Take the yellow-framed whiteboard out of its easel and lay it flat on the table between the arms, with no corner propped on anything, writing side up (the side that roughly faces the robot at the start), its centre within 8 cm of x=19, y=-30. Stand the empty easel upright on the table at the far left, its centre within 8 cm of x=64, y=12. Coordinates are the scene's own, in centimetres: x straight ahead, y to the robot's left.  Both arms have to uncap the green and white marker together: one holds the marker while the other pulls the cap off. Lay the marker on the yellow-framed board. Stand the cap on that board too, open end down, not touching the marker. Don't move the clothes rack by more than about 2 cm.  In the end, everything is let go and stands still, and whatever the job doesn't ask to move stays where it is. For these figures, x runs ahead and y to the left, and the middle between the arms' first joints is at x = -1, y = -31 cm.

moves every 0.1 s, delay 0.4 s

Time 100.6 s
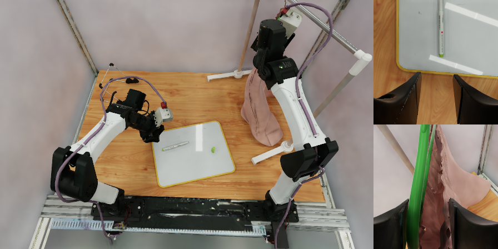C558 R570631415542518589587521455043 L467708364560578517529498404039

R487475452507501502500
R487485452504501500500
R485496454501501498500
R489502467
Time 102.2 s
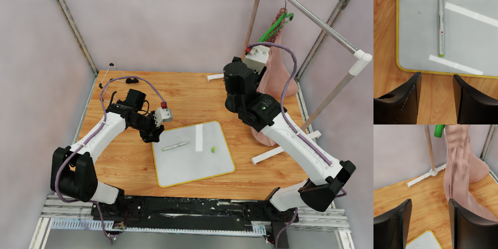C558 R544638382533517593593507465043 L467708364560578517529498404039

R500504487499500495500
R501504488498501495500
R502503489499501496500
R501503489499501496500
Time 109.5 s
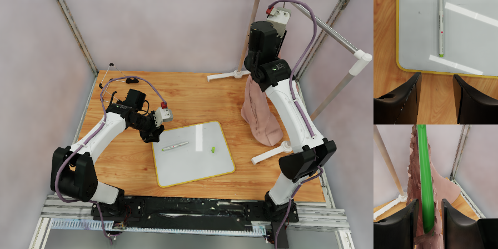C558 R571631409551516584586493449025 L467708364560578517529498404039

R500484496506492503500
R498483496506493503500
R497484496506494503500
R496483497506495503500
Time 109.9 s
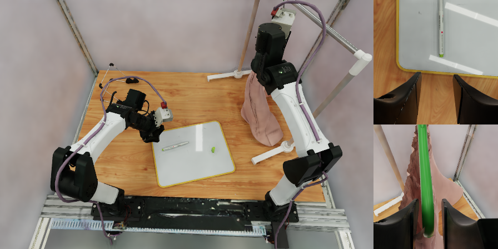C558 R573630408546516587589494454025 L467708364560578517529498404039

R497484497506496502500
R497484496506497502500
R498485496506498502500
R499487497505498502500
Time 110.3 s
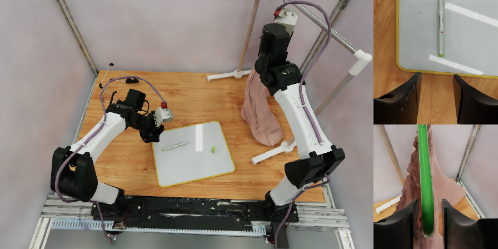C558 R573630408543517589590495457025 L467708364560578517529498404039

R499493499503499501500
R499500502
R499505503
R499506503
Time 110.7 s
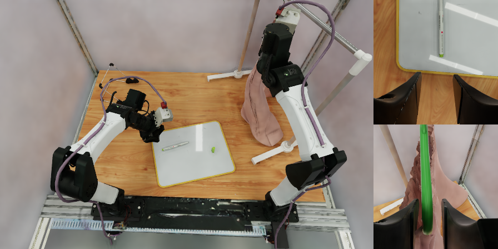C558 R573626407541513590591498459025 L467708364560578517529498404039

R499505502
R499504502
R499504502
R499504502
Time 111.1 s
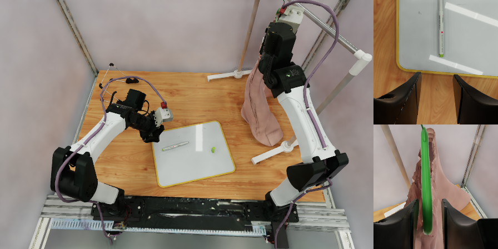C558 R573625407540511591591500460025 L467708364560578517529498404039

R500504502
R500504502
R500503501
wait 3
R498499494499500500507
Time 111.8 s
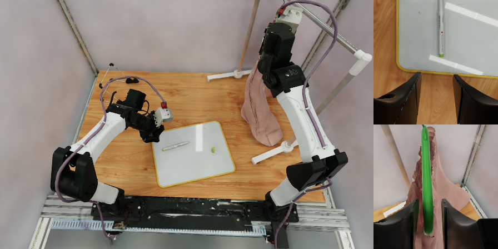C558 R572626407540512591591499460025 L467708364560578517529498404039

R496499488499500500507
R492497479500500500514
R491494470500501500510
R487491459501501501510
R488486452503502502500
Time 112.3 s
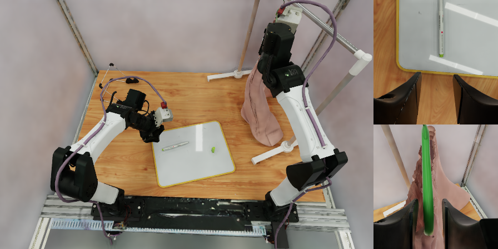C558 R572626407540513591591498459032 L467708364560578517529498404039

R487492449502502502500
R486501451501502502500
R490506462500502503500
R488515468499501503500
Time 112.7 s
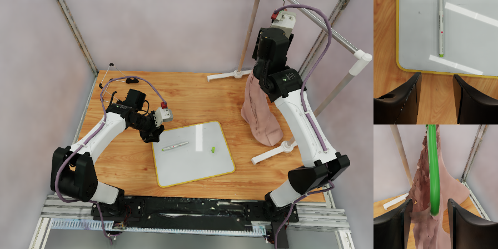C558 R567626400538514591592496462043 L467708364560578517529498404039

R487521471498501503500
R484525471498500503500
R481524470498499504500
R484521472499500505500
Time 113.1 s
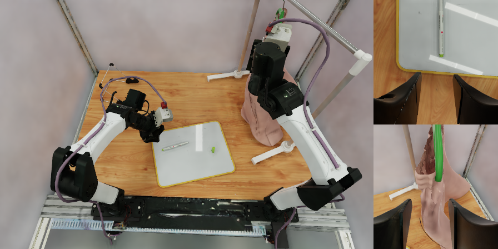C558 R560628387536514592593496465043 L467708364560578517529498404039

R488518475500501505500
R492515478500501504500
R498509485501502504500
R500506487501503503500
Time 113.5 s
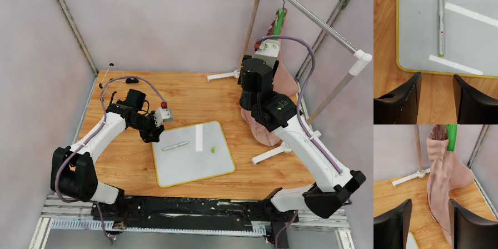C558 R552636380531518593595495469043 L467708364560578517529498404039

R501505488501503503500
R499506487501502503500
R499507487500502503500
R501505488500502503500
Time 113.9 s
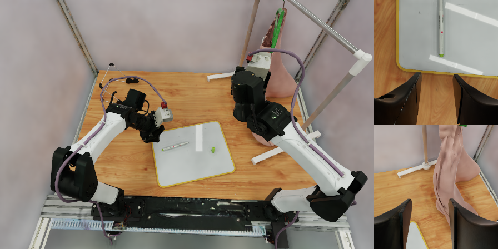C558 R549640376530519594596496471043 L467708364560578517529498404039

R501504489500502503500
R501505489501502502500
R501505489
R503503491
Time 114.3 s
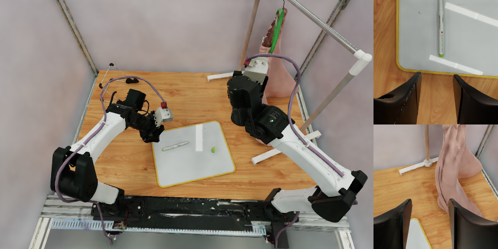C558 R546643374528520594596496472043 L467708364560578517529498404039

R504499493501503503500
R506497495501503503500
R506497495501503502500
R506496495502503502500
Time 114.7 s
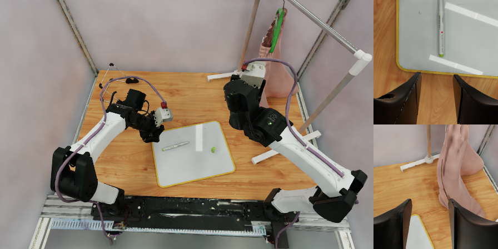C558 R545645372527521594596496473043 L467708364560578517529498404039

R505496496502503502500
R505496496502502502500
R504497497
R502498498
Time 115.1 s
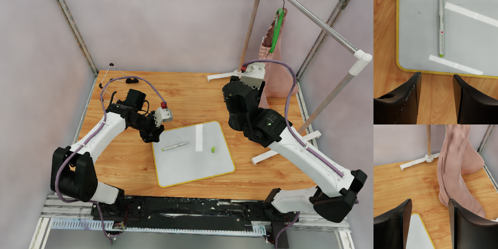C558 R545645372528522594596496472043 L467708364560578517529498404039

hold
R499502500
R498503501
R499503501
